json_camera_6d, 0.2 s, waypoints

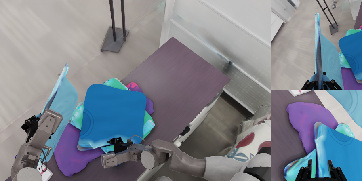R -107 239 1114, -67 4 74, -9 -100 -2, 35. L -293 84 830, -8 -54 84, 83 44 36, 10. Camera 1195, 0 -45 -89
{"right": {"position": [-0.107, 0.239, 1.114], "rotation": [-0.733, 0.082, -0.675, -0.090, -0.996, -0.023], "gripper": 0.035}, "left": {"position": [-0.293, 0.084, 0.830], "rotation": [0.559, -0.723, -0.406, 0.825, 0.437, 0.357], "gripper": 0.010}}

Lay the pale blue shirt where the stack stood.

{"right": {"position": [-0.104, 0.227, 1.092], "rotation": [-0.725, 0.102, -0.681, -0.103, -0.994, -0.040], "gripper": 0.036}, "left": {"position": [-0.282, 0.078, 0.837], "rotation": [0.602, -0.679, -0.421, 0.798, 0.491, 0.349], "gripper": 0.000}}
